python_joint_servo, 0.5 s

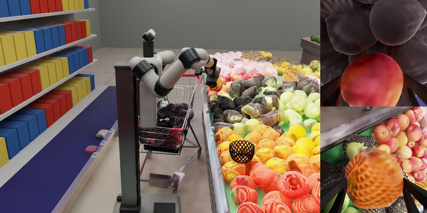R joints 41 159 92 -124 45 -6 -24, 422 136 134, 17 70 -69, 27 64 72, 75. L joints -8 80 -87 -68 43 -9 -3, 20 513 -315, -5 4 -100, -57 -82 -1, 79. Torso joints 640. Base. Camera 146 -1679 628, -3 94 -34, 100 3 0
right.servo_j([0.718, 2.775, 1.609, -2.159, 0.787, -0.106, -0.420])
right.gripper.move(0.075)
left.servo_j([-0.145, 1.391, -1.520, -1.191, 0.750, -0.149, -0.056])
left.gripper.move(0.079)
torso.move(0.640)
base.move(0.000, 0.000, 0.000)

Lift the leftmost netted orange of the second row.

right.servo_j([0.718, 2.776, 1.618, -2.153, 0.785, -0.110, -0.420])
right.gripper.move(0.065)
left.servo_j([-0.136, 1.391, -1.520, -1.187, 0.751, -0.155, -0.057])
left.gripper.move(0.069)
